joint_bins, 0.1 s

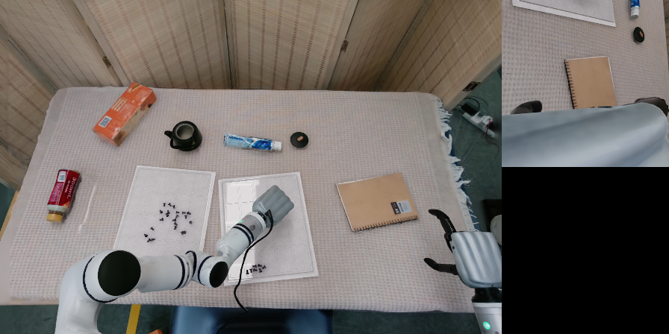R joints 2 -67 5 -88 -88 86 -5, 332 -424 196, 49 42 -77, 85 -5 52, 103, tips -17 69 145, -20 159 147, -29 79 93, -42 84 75, -56 85 63. L joints -87 -107 -6 -68 25 38 50, 433 -83 43, -13 -16 -98, 69 -72 2, 16, tips 6 98 114, 25 117 142, 24 81 82, 39 86 72, 57 83 68. Camera 208 -20 875, 42 1 -91, -2 -100 -2

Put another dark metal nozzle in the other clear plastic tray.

128 128 128 128 128 128 128 255 128 128 128 128 128 128 128 128 128 128 128 128 128 128 128 137 146 130 109 137 129 126 59 128 128 128 128 128 128 128 128 128 128 128 128 128 128 128
